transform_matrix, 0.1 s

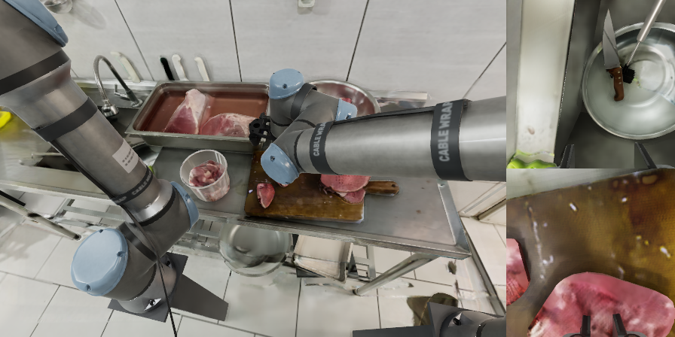R 389 68 312, 0 0 -100, 99 -11 0, 20. L 380 765 424, -7 -19 -98, 98 19 -10, 51. Camera -51 21 919, 56 19 -81, 20 -98 -10
right matrix: 0.108 0.994 0.002 0.389 0.994 -0.108 0.001 0.068 0.001 0.001 -1.000 0.312; gripper: 0.020
left matrix: -0.207 0.976 -0.067 0.380 0.963 0.191 -0.191 0.765 -0.173 -0.104 -0.979 0.424; gripper: 0.051

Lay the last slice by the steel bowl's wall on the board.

right matrix: 0.110 0.994 0.002 0.390 0.994 -0.110 0.002 0.068 0.002 0.002 -1.000 0.308; gripper: 0.040
left matrix: -0.207 0.976 -0.066 0.380 0.963 0.191 -0.190 0.765 -0.173 -0.103 -0.980 0.425
